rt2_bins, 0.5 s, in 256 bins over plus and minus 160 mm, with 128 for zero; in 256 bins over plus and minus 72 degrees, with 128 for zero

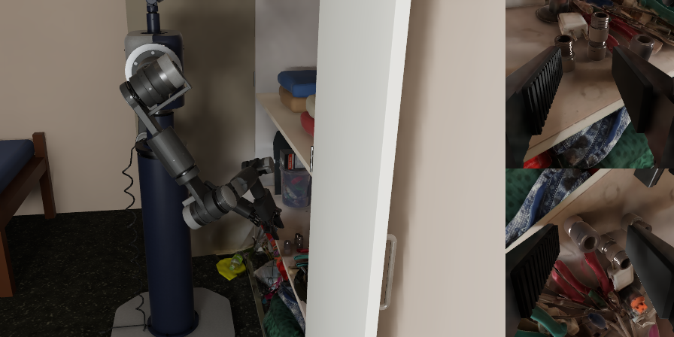R 421 -87 95, 40 27 -88, 48 76 45, 48. L 432 7 69, 77 -53 -35, -54 -84 6, 36. Camera 80 -1768 977, 13 93 -34, 99 -14 0

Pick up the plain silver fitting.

0 132 129 127 128 128 127 85 127 120 127 132 125 125 124
